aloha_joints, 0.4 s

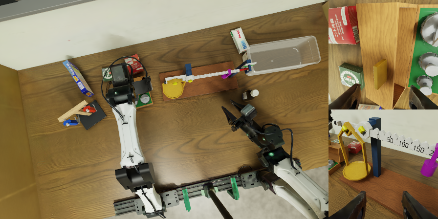R joints 15 70 22 36 -13 -5, 352 -126 195, 87 44 -23, 45 -89 0, 37. L joints -1 132 123 -62 0 86, 525 252 125, 31 2 -95, -95 -6 -31, 45. Camera 330 135 935, 9 -1 -100, -22 -97 -1
[-0.017, 2.311, 2.145, -1.083, -0.008, 1.498, 0.47, 0.253, 1.226, 0.375, 0.633, -0.218, -0.080, 0.39]

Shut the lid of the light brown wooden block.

[-0.017, 2.322, 2.127, -1.049, -0.009, 1.497, 0.49, 0.253, 1.226, 0.375, 0.633, -0.218, -0.080, 0.39]
